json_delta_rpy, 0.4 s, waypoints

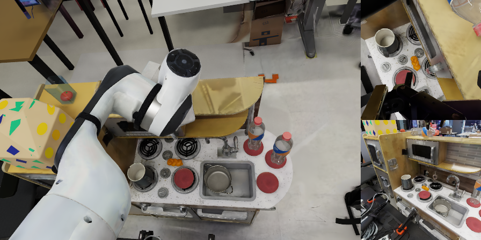R 696 24 486, 20 38 -90, 93 -36 5, 84. Camera 308 -202 1141, 47 22 -85, 11 -97 -19

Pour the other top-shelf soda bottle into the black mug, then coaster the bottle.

{"arm": {"position": {"x": 66.8, "y": 95.3, "z": 24.4}, "rotation": {"roll": -17.7, "pitch": -0.7, "yaw": 14.9}}}
